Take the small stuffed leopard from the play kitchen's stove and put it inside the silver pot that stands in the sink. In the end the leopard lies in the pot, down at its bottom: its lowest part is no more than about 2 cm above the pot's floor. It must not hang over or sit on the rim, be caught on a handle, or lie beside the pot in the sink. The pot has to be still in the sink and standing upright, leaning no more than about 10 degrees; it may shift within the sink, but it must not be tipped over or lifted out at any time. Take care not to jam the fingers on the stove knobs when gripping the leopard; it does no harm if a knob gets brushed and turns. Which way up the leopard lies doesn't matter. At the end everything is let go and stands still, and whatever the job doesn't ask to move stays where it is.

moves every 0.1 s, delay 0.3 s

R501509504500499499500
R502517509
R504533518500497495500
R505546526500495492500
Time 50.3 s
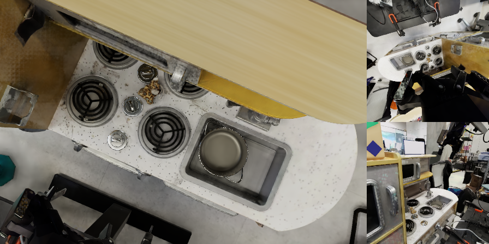C588 R466630225491596528424476560088e415525113

R506561535499492487500
R508571540498490484500
R510577543498488483500
R511580546499488483500
R512580549500487486500
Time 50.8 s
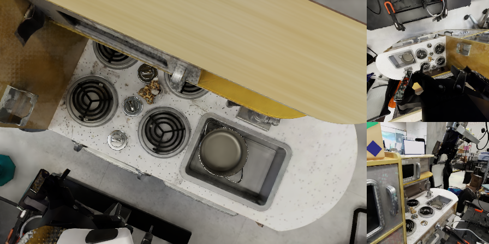C588 R468643232499596527420483557088e419526124

R512579551502487488500
R513579553504488492500
R514579553505488494500
R515580552506488496500
R516580552506488497500
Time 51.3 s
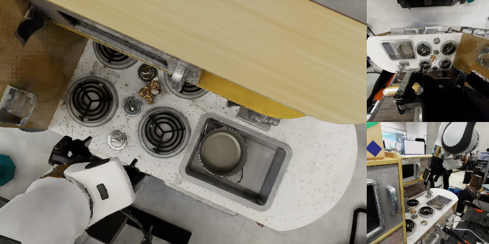C588 R470672245512595528410499543088e429535151

R517575548506490498500
R517569545506491498500
R514558540505493499500
R512548536504495500500
R509534530504497500500
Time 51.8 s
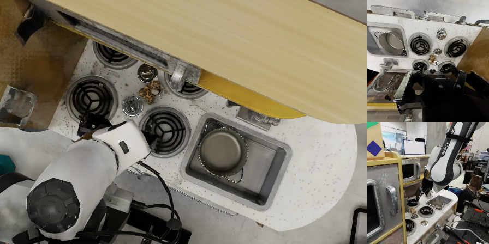C588 R473701259512593534405501531088e440555174

R508522524503498499500
R506511518503498499500
R505504513502498499500
R503499510502498499500
R502498508502497499500
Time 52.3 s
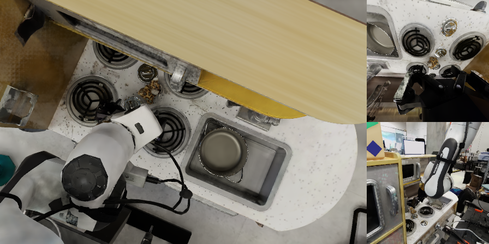C588 R475717268511592537404500529088e447572183

R502498506502497499500
R502498506502498499500
R502499504
R502500503
hold
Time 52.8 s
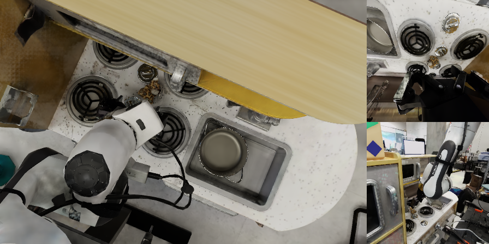C588 R476718270511592538404500528088e447574184

hold
hold
hold
hold
hold
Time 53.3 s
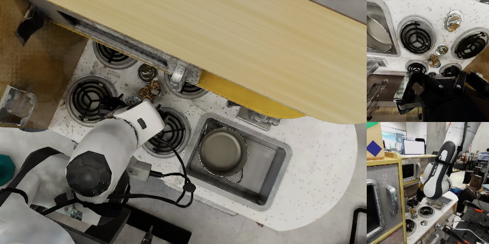C588 R477718271511591539404500527088e448575184

R500506503
R501514506
R503525511
R504534515499499500500
R504538517
R504538518
R504534516
R503529515
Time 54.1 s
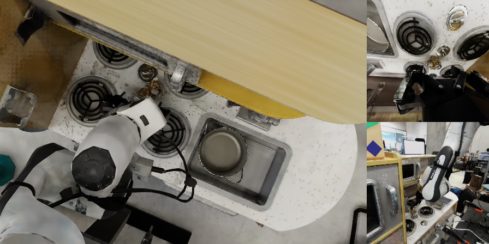C588 R477723273511591539404500527088e449580186

R502521512
R501515510
R500509507
R499505504
R498503502
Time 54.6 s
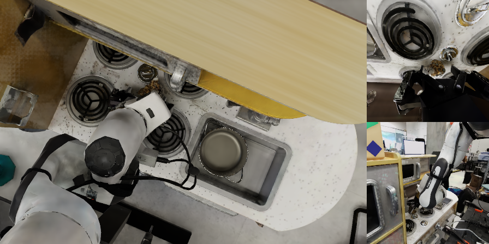C588 R479734277511591540404500527088e450591189

R497502501
R497501501
R497501500
R497501500
hold
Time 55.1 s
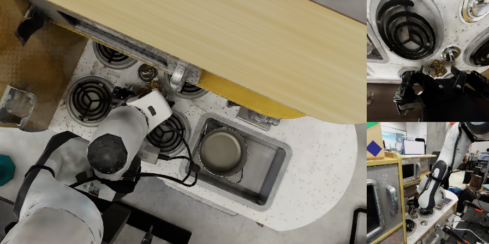C588 R479736278511591540404500527088e450594189

hold
R502500499
R503499499
R502499499
hold
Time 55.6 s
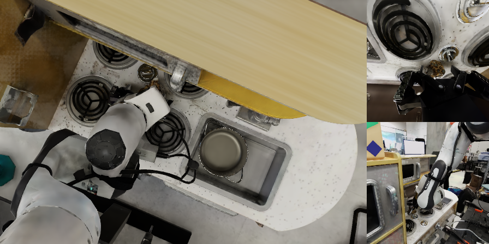C588 R478736279510592539403500526088e449594189

hold
hold
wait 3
R500499499500501501460
R500499499500501501460
R500499499500501501460
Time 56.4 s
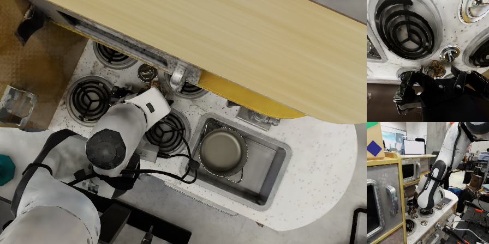C588 R478736279511592539403500525088e449594189

R500499499500501500460
R500499499500501500460
R500499500500500500460
R500499500500500500460
R499499500500500500460
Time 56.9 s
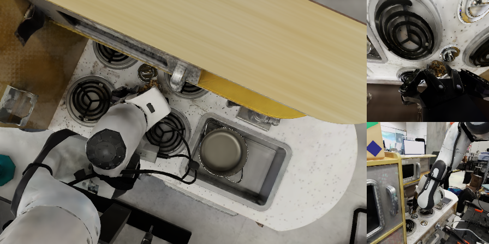C588 R478736278511592539404500526051e449594189

R500499500500500500460
R500499500500500500460
hold
hold
hold
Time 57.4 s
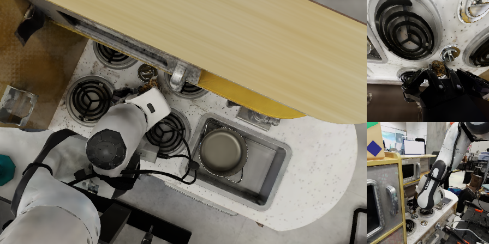C588 R479736279511592539404500527041e449593189

hold
R498492496
R498484492
R500470483
R502458475
R514451462497503502490
R525447451495506503490
R540454442492509505490
R548462439489511506490
R554475441488512507490
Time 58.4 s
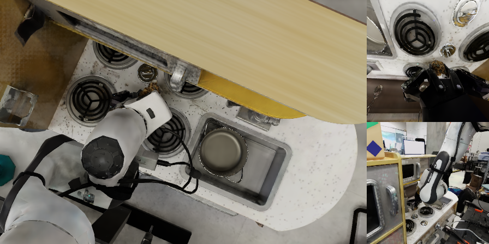C588 R481726274511592537404500528041e450583186

R556485446488513507490
R557497452489512507490
R559505457490512506490
R556514466492509505490
R553520473494507504490
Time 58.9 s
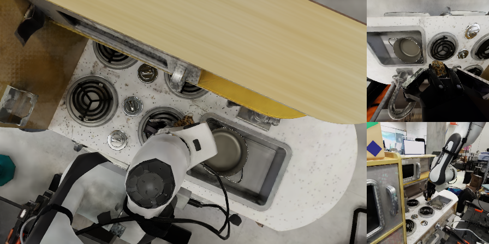C588 R502714252510597521410500544041e457568175

R543527483497503503490
R535534490
R524534498
R516531502
R511523506
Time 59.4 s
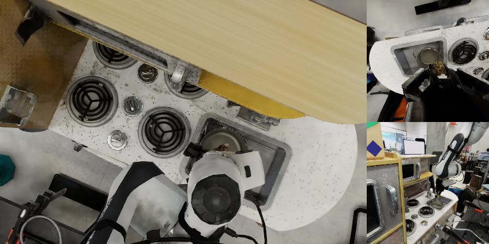C588 R520716237506599509417500556040e464569170

R508515508
R508510508502498499490
R507508508502498499490
R507508507502498499490
R506508507
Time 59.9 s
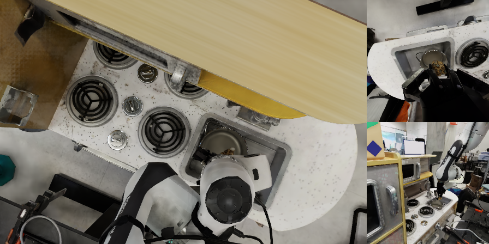C588 R524723235506600508417500556040e467575170

R505508506502498500468
R504507505502498500468
R503504503501499500468
R502502502
hold
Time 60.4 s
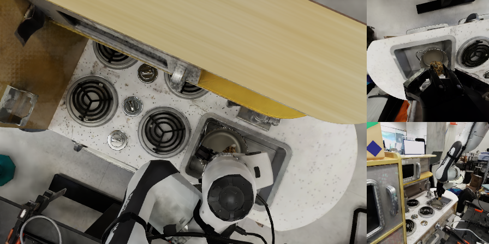C588 R525724236506599509416500555032e468577171

R500498500
R499498499
R499498499
R499498499
R499498499
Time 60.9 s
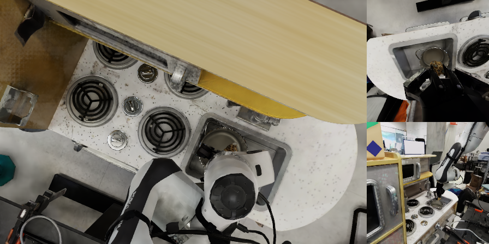C588 R526725237506599510416500554031e468579171

R499498499
R499498499
R499498499
R499498499
R499498499
R499498499
R499498499
R499498499
R499499498
R499499498
R498499498
R498499498
R499500498
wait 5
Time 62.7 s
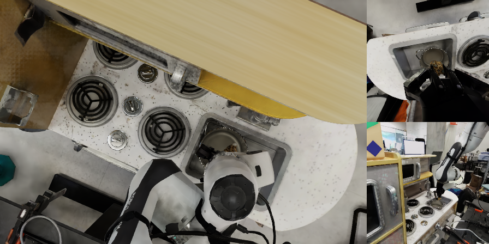C588 R525725236506599510416499554031e468579171

R500509500
R500517501
R501531502500499499490
R503544505
R506551508
R509553511501499498490
R511548513502499497490
R511542513502498497490
R511532512502498497490
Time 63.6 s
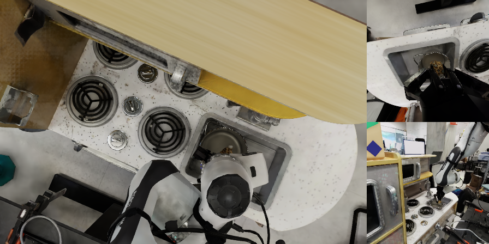C588 R523733235504600509416499554031e470584172

R510524511501499498490
R509517510
R508513509
R506512508
R505511507
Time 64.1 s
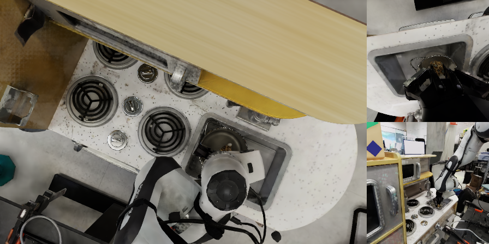C588 R525744236505599509416499554031e471593174

R504512506500499498522
R504512506500499498522
R504511505500499499522
R504510505500499498516
R504503504500499498507
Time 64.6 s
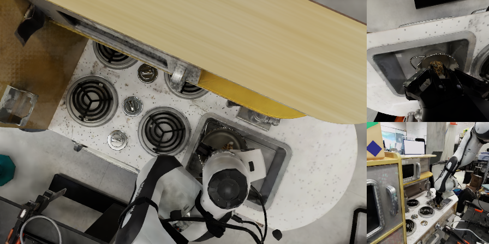C588 R525744237505599510416499554034e471595174

R503495502
R501479499
R500463496
R496444489500500499535
R491429482499500500535
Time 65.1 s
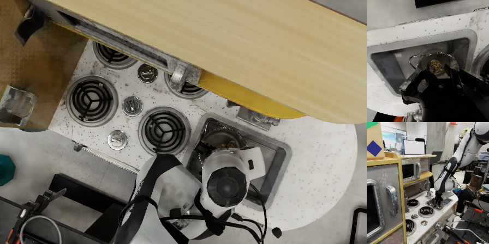C588 R526744238506599510416499554053e471594174

R486425475499500501533
R482426469498500501523
R480437467498500502514
R480447466498500502505
R482461470498500503500
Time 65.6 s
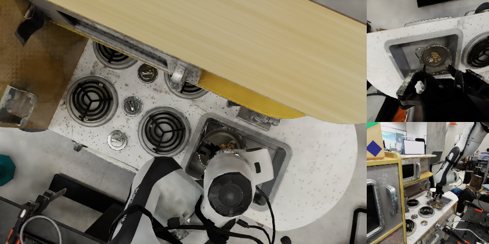C588 R527727238508599512416501554078e469581172

R484472474498500503500
R487482481
R490489486
R491493489
R493494491
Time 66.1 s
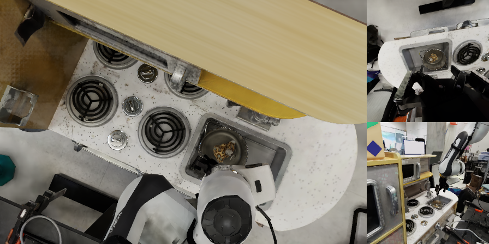C588 R524712231508599511416501554088e465566166

R494494492
R495493493
R495493494
R496495496
R496497499
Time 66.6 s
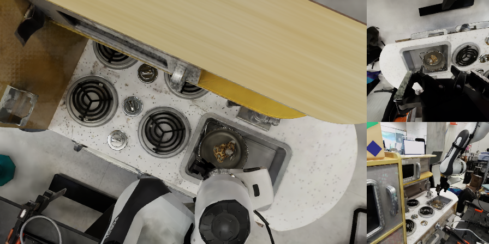C588 R523711229508599510416501554088e464564165

R498499500
hold
R500502501
R501502501
R501502501
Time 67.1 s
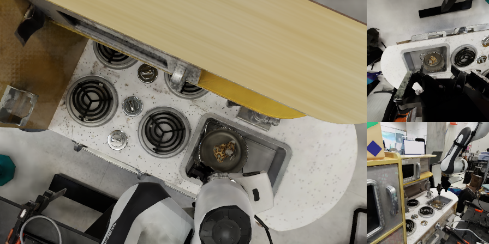C588 R521709228506599510415500553088e463562164

R501502501
R501502501
R501501501
R501501501
R501502501
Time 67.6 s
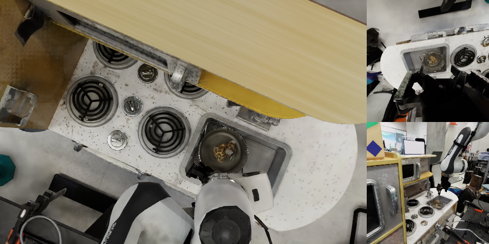C588 R521709228506599510416500554088e463562164

R501501501
R501501501
R501501501
R501501501
R501501501
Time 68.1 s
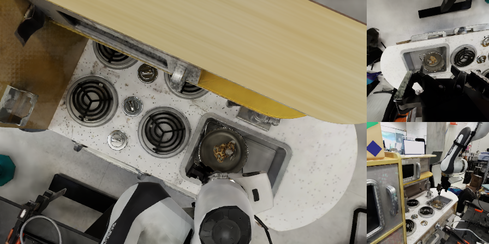C588 R521709228506599510416500554088e463562164

R501501501
R501501501
R501501501
R501501501
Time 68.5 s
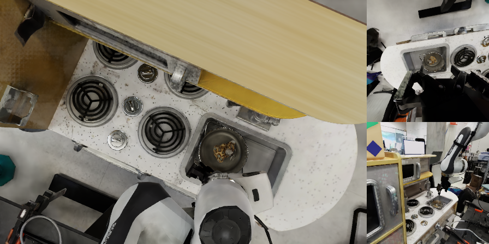C588 R521709228506599510416500554088e463562164

R501501501
R501501501
R501501501
done
